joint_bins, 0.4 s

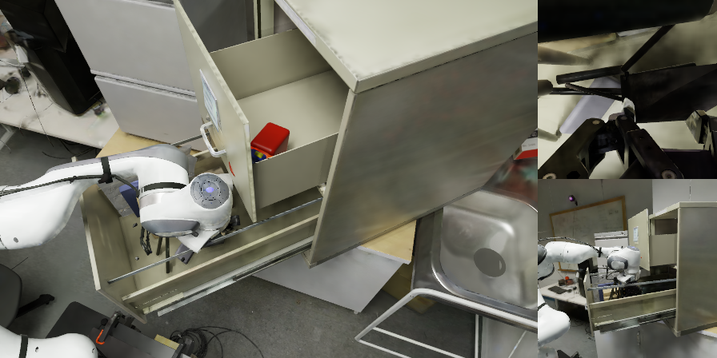R joints -104 -42 66 -126 53 97 90, 481 -133 217, 15 22 -97, 56 -82 -10, 54. Camera 156 -453 1107, 51 22 -83, 39 -92 -1

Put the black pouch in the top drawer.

149 113 102 115 130 135 105 40
